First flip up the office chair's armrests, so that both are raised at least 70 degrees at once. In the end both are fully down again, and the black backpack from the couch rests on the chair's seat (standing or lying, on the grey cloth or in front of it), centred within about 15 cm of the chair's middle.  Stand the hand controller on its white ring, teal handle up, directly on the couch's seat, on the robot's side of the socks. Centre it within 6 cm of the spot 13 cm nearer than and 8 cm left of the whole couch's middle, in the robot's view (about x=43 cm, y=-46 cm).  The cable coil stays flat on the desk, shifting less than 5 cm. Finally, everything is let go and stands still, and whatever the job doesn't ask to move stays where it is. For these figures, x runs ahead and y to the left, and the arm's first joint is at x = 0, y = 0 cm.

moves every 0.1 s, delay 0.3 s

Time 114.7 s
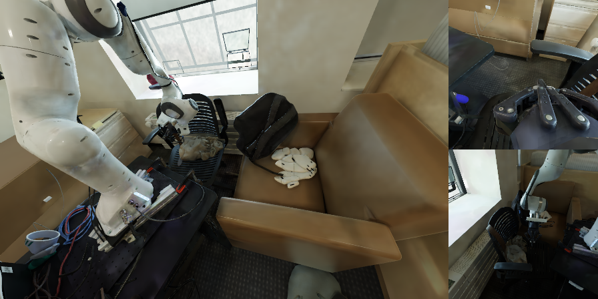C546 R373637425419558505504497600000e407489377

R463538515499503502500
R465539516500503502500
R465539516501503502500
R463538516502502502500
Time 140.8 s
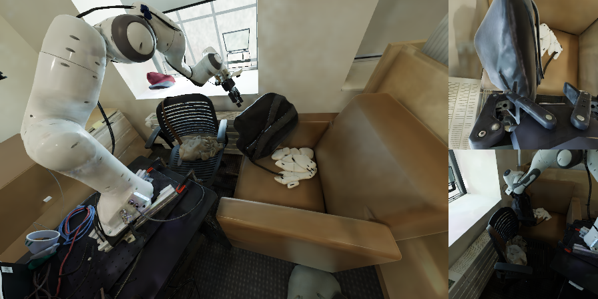C546 R509617454544585473482479404087e425507381

R516499515493494496500
R512499513494494497500
R510498512494495498500
R509498511494495498500
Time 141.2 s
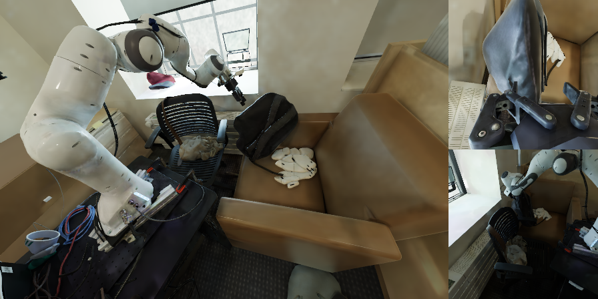C546 R515619459550582472486476404087e426516384

R509497510494495498500
R509498510494495498500
R506497508495496498500
R504497506495496499500
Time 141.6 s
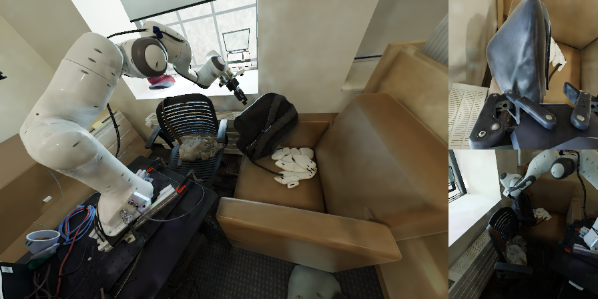C546 R517620462552581472488475404087e426520386

R502496504495497499500
R501495502496497499500
R501495502496497499500
R500495502496497500500
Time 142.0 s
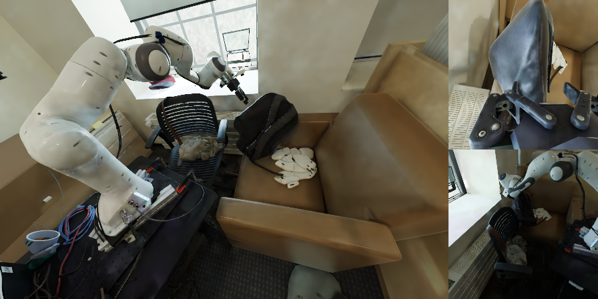C546 R519620464554580472490474404087e426524387

R499496502496498500500
R499498501
hold
R499502500
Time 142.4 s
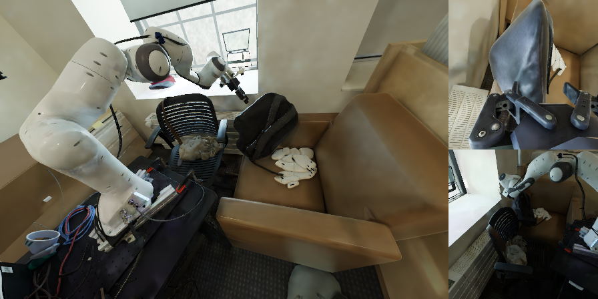C546 R520620464555579472491472404087e426525387

R500502499
hold
hold
hold
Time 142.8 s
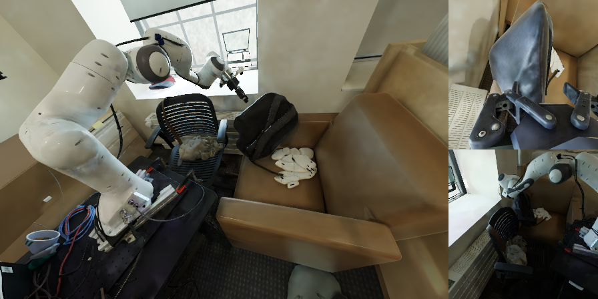C546 R520619464556577470492469405087e425526388

hold
hold
hold
R508512495
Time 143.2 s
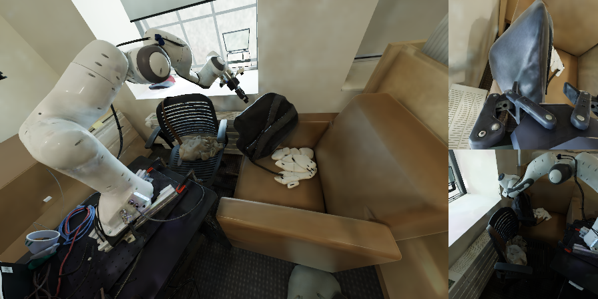C546 R520619464555578470492470405087e425526388

R516524491
R516524492
R521529493
R521528496
R521527499503498499500
R516520502503498499500
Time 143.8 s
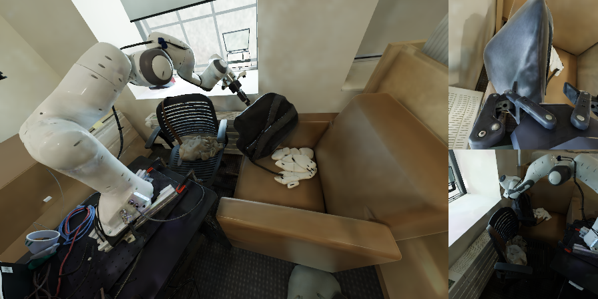C546 R522624461554578468491468406087e427529387

R514517503503498499500
R513514503
R512513503
R512512503
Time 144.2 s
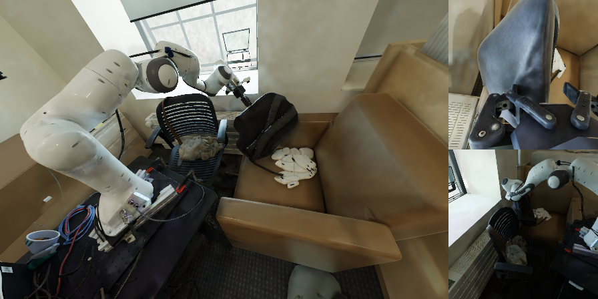C546 R527631458554578468491468406087e429535387

R511512503
R510511503
R510511504
R510510504
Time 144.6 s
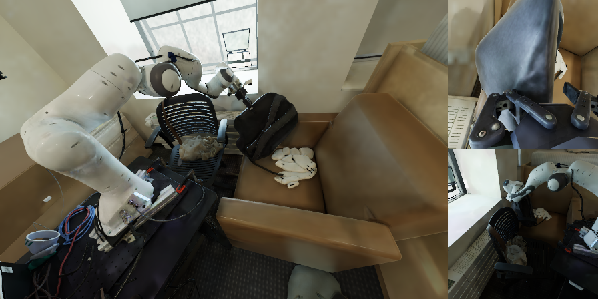C546 R529634457554578469491468406087e430539386

R509509504
R507507504
R506505503
R506504503
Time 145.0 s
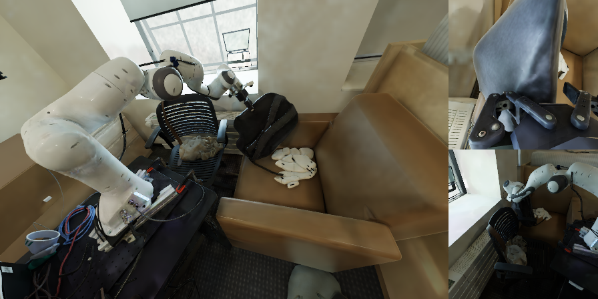C546 R531636457554578469491469405087e431542386

R505504502
R505503502
R503502501
R502501500
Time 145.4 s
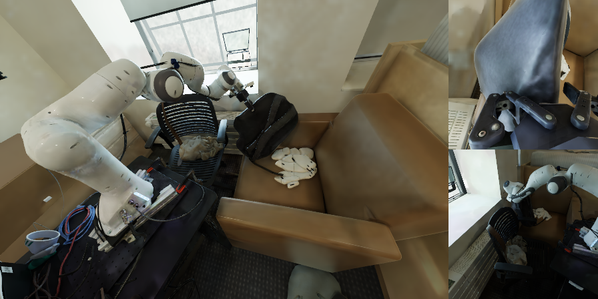C546 R532637457555578470491469405087e431544386

R502501500
R502501500
R502501500
hold
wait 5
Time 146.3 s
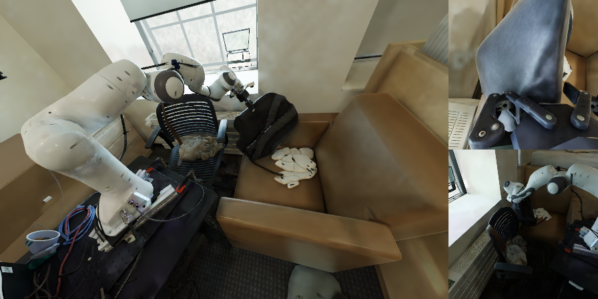C546 R532638458555578471492470405087e432544385

R501501499500500500460
R501501499500500500460
R501501499499500500460
R501501496499501500460
R502502498499500500460
R501503498500500500460
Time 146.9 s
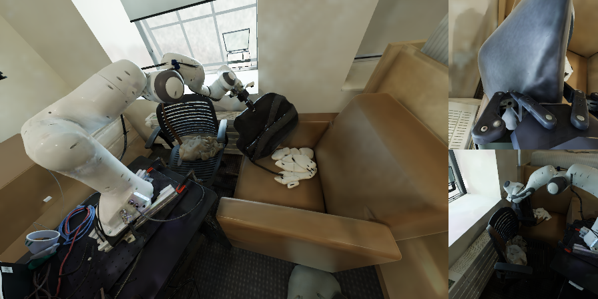C546 R532637459555579472492471405077e432544385

R501503498500500500460
R501503498
R501503498
R501503498
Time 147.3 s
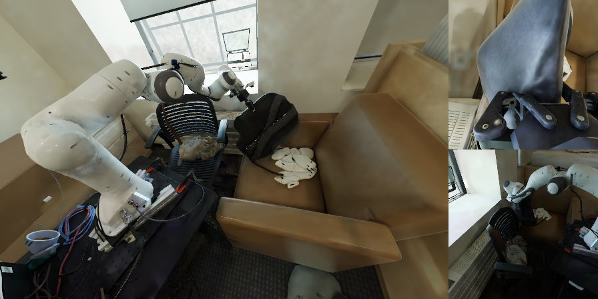C546 R532637458555578471492470405071e431544385

R501503498
R501503498
R501503498
R501503498
R501503498
R501503498
R501503498
R501503498
R501503498
R501503498
R501503498
R501503498
R501503498
R501503498
R502499497
R503495496
R504491495
R505487493
R506483492
R507479491
R509473489
R510467487
R511461485
R512455484
R513449482
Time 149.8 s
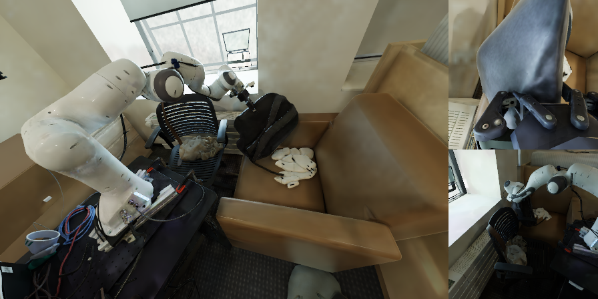C546 R533637458555579471493471405071e432543385

R514443480
R515433477498502499490
R516425473497502498490
R513430474496501498490
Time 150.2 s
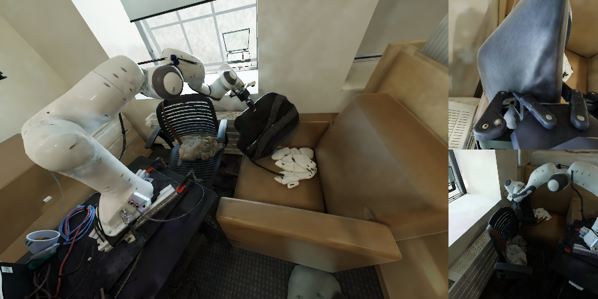C546 R533636457554580474494472404071e432540385

R510429473495501499460
R503435476495500499460
R496440481496499500460
R492441485497499500460
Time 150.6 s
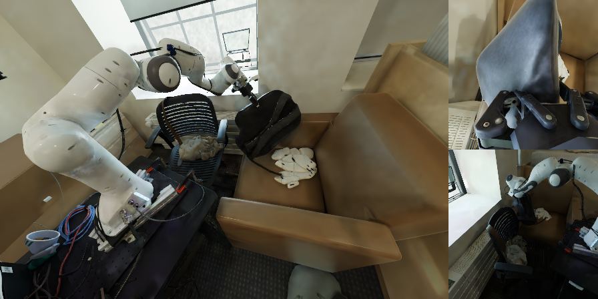C546 R539625454555580474492474404064e434532383

R491438487497499499460
R491436487498499499460
R489447490498500499460
R488458491498500499460
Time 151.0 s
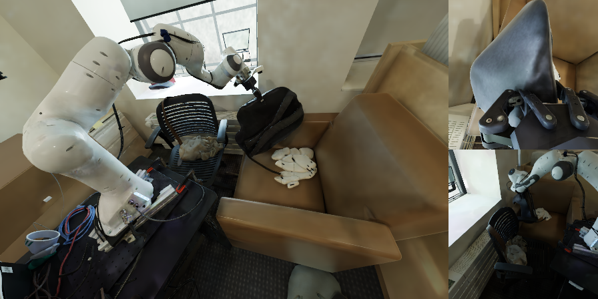C546 R543615448554579472492472404053e434523380

R486469493
R486476495
R486478496
R486479496
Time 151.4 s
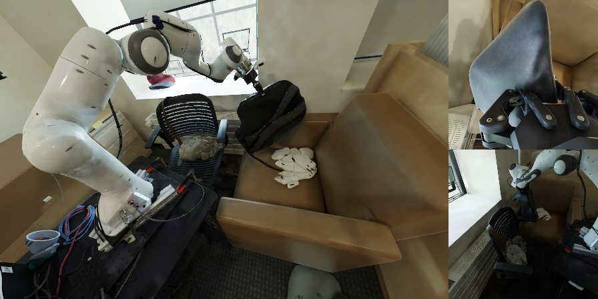C546 R544606446555579473492472404052e434517379

R487480496
R490482495
R493487494
R496494493
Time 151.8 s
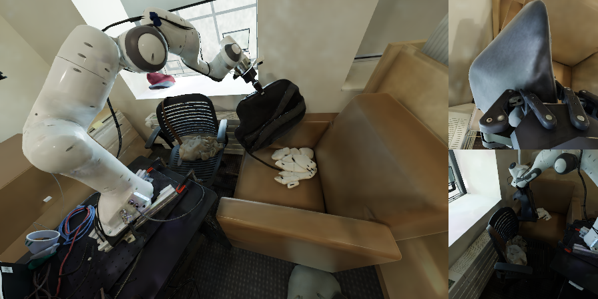C546 R542604447555579473493472404052e433514378

R498500494
R500503497
R501504500
R502502502
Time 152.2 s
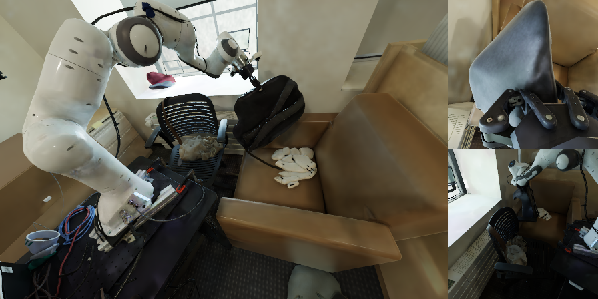C546 R540599446555578471493470405052e431510378

R503501503
R503501503
R503501502
R504500502
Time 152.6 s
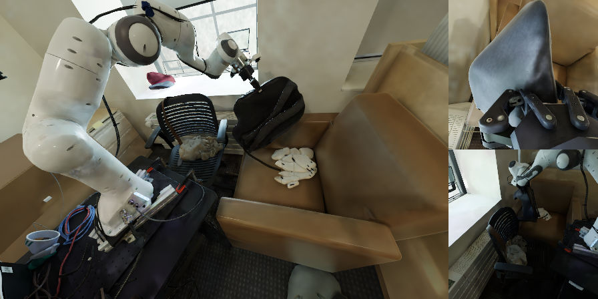C546 R539600445555578471492470405052e431510377

R504500502
R503500502
R503501503
R502501503
R502502502
R501502501
hold
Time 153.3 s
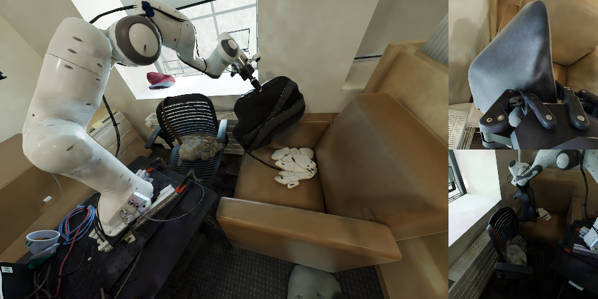C546 R540600445555578471492470405052e431510377

hold
hold
hold
hold
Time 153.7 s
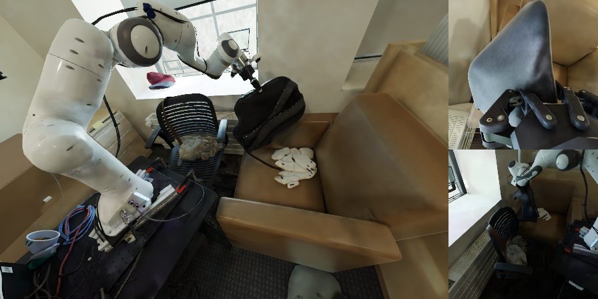C546 R540600445555578471492471405052e431510377

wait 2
R498480495
R496461490
R494443485
R491431480
R485429476
R479433473499499503490
R470438470499499503490
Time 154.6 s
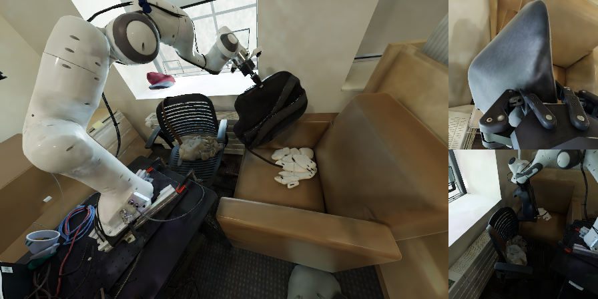C546 R542591445556577471491471405052e430507376

R463441469499499504490
R453444466499499504490
R445444464499499504490
R437447463499499503490
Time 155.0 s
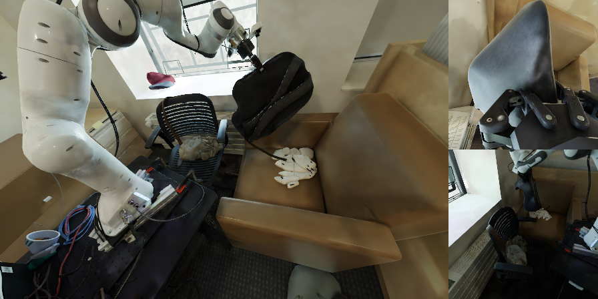C546 R541572440557577470490471405052e427496371

R432449462499499503490
R445467469499499503490
R448477474
R451484478
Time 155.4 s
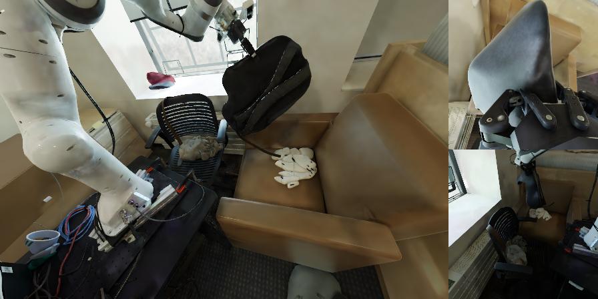C546 R530552432556577469489470405052e418482362

R450486481499500502490
R458489484
R455489487
R452490490
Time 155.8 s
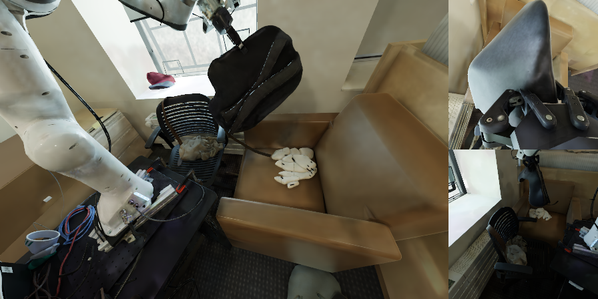C546 R517542427555577468490468406052e409472354

R447490491
R454492492
R452494493501502500490
R451496494
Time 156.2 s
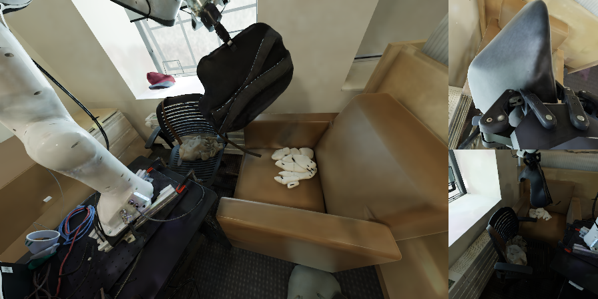C546 R506538425554577467491467406052e403469349

R447497496
R455499496
R453500498
R451501499
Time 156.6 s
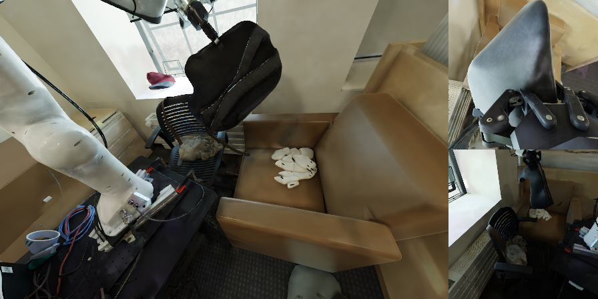C546 R494535425555577466490466406052e398466345

R447503500501502501490
R453504499
R452505500501502502490
R451505500501502502490
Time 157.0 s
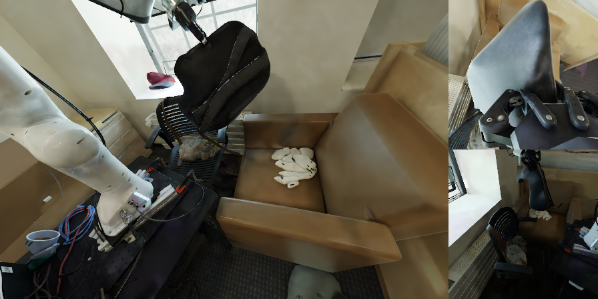C546 R484533427555576466490466407052e395465343

R447504501501503502490
R455504499502502502490
R453505500502502503490
R452506500501502503490
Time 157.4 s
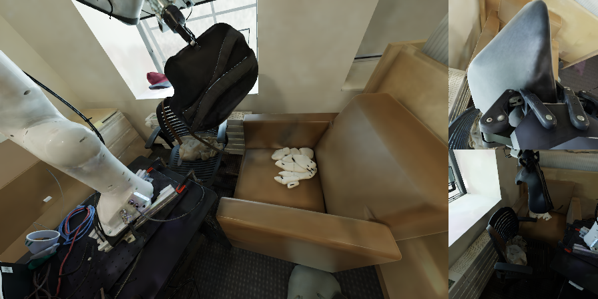C546 R470532429556575465489465407052e392464342

R448507500501503503490
R455507499501502502490
R454508501501502502490
R453509502501503502490
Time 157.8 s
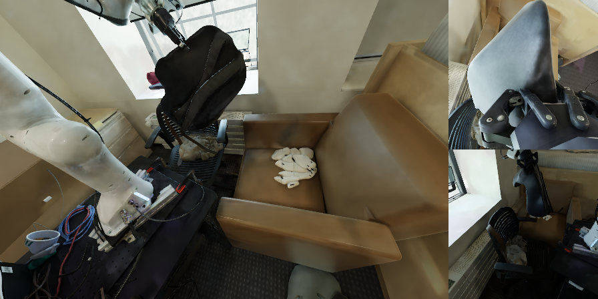C546 R458532432555576465489465407052e390464342

R449510502500503502490
R457510501500503502490
R456513504500502502490
R456516506501503503490
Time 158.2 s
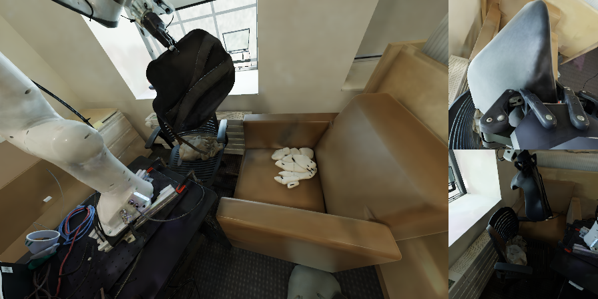C546 R446533434555575465488465407052e388464343

R452518508501503503490
R460517506500503503490
R459519507500503503490
R459521508500503503490
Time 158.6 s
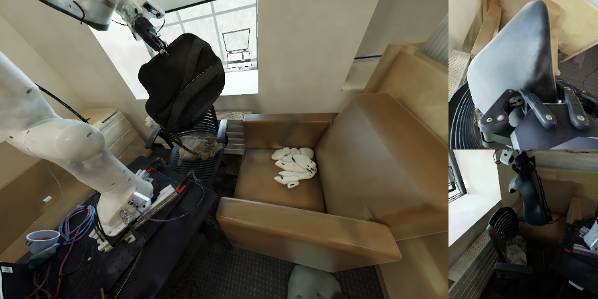C546 R434535436556575465488466407052e386464344

R455524510500503503490
R461521508500503503490
R462525508499503502490
R463528507499503502490
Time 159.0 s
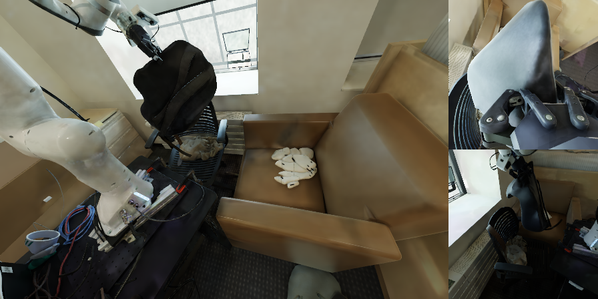C546 R424540439556576465489466407052e385465346

R461533508499504503490
R466529506500504503490
R470534505500504503490
R474539504500503503490
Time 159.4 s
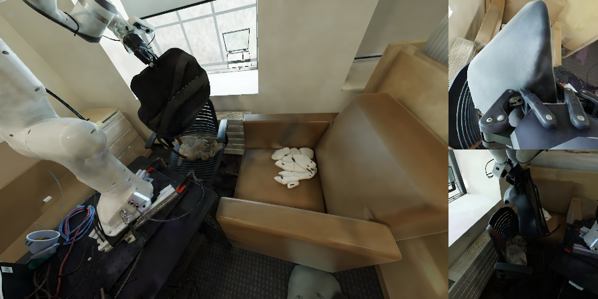C546 R414546442556575466489466407052e384467351

R475545504500503503490
R479540503501503503490
R483544500501503503490
R488547497501502503490
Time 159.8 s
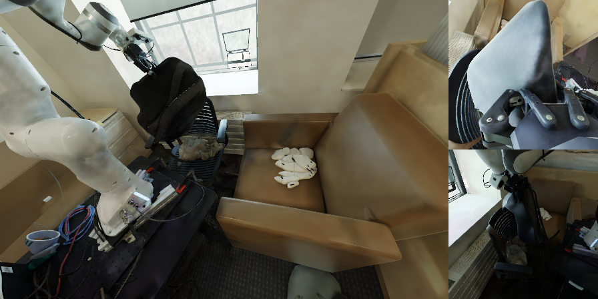C546 R407555444556575465488465407051e383469356

R490551495501502502490
R492543493
R495544489500502501490
R497545487
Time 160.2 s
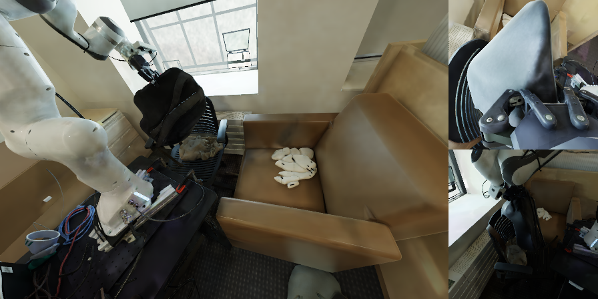C546 R404566446555576464488465407051e384472361

R498548485499501500490
R500537486
R501537480497501500490
R502538475496502501490
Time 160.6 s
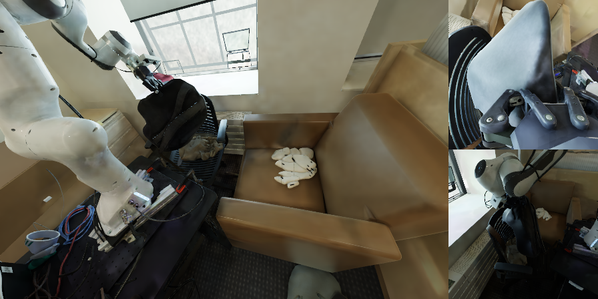C546 R402579446553576464488464407051e385474365

R502537473496502501490
R502541470495502501490
R502543467495501500490
R502536471496501500490
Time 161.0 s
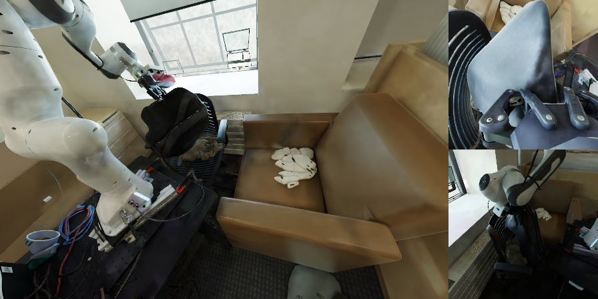C546 R402589442553575461488461409051e385477368

R502538471497501500490
R503539472497502500490
R503540476
R503539480
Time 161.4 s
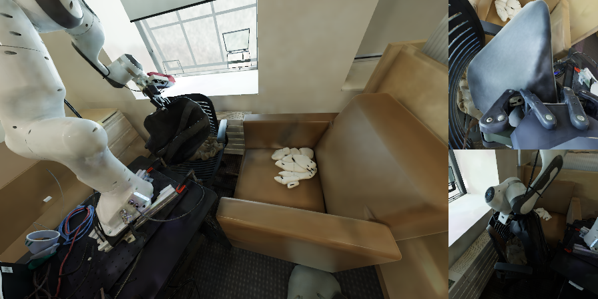C546 R403600436553573457489456411051e386479372

R501538485
R499536488
R499526489
R492519492499501498490
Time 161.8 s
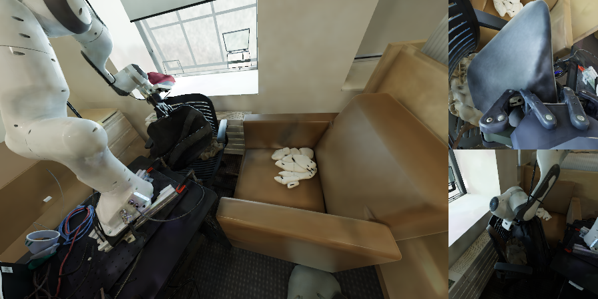C546 R403611432553572455488454412051e387483375

R488513495499501496490
R484510498498501495490
R487507496498502495490
R488506496498502495490
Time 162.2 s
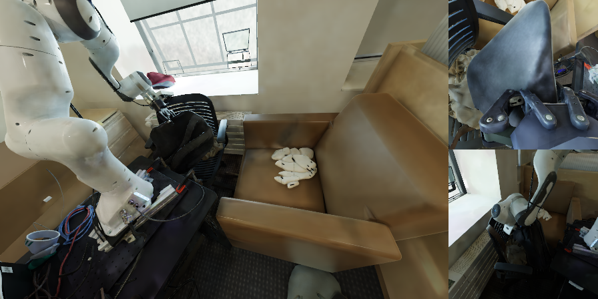C546 R403619432553572455488454412051e388486379

R490505495498502496490
R491505495498502496490
R491506495498502496490
R490506495497503496490
